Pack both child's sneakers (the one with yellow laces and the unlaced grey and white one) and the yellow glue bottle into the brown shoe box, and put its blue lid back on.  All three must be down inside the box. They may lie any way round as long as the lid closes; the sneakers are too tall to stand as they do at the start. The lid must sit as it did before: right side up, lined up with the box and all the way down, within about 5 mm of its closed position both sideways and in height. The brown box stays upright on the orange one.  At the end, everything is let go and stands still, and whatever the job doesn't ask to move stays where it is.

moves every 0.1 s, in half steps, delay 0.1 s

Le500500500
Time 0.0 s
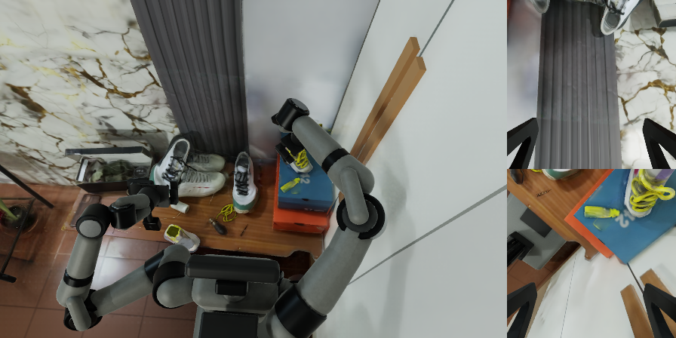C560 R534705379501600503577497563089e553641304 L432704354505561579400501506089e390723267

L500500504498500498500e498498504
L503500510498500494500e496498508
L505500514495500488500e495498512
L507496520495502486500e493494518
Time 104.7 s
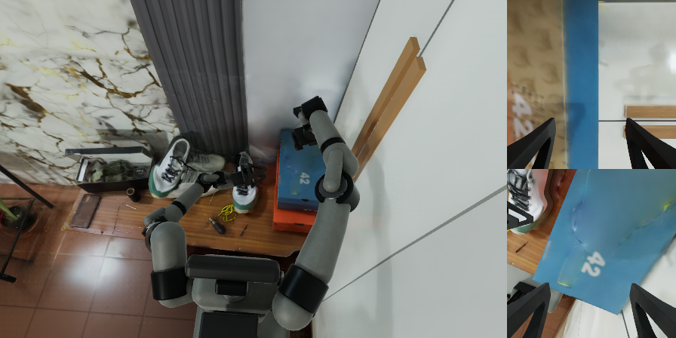C560 R547732406494599513593501536066e547658324 L513777403596500527500400499059e424739327

L473498490
L469500492
L474504494
L480502493
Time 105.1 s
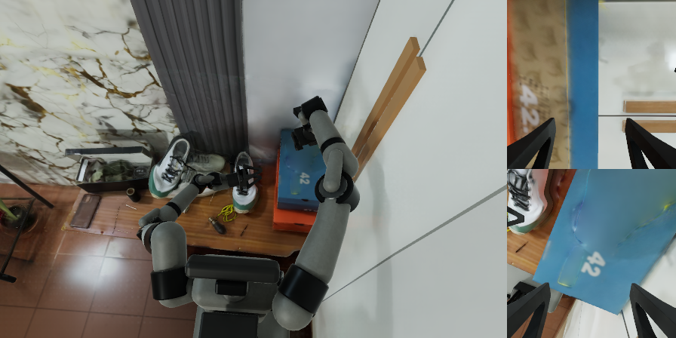C560 R547732406494599513593501536066e547658324 L509777401597500526500400500059e421738325

L484500495
L484500495
L484500495
L484500495
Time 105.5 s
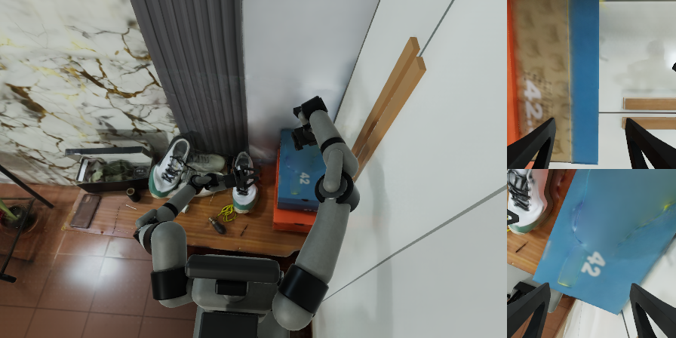C560 R547732406494599513593501536066e547658324 L506777400597500526500400500059e418738324

L486500497
L492502496
L496500498
hold
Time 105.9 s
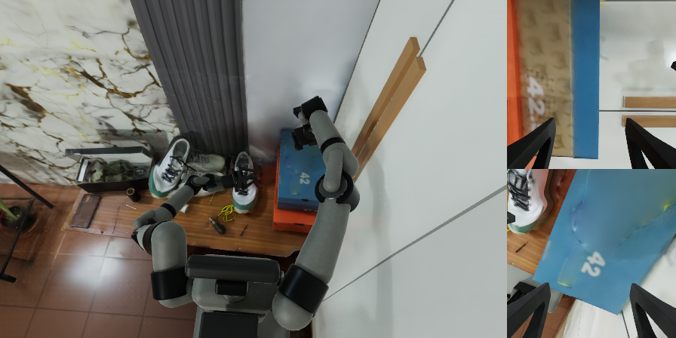C560 R547732406494599513593501536066e547658324 L505777399597500526500400500059e417738324

hold
hold
hold
hold
hold
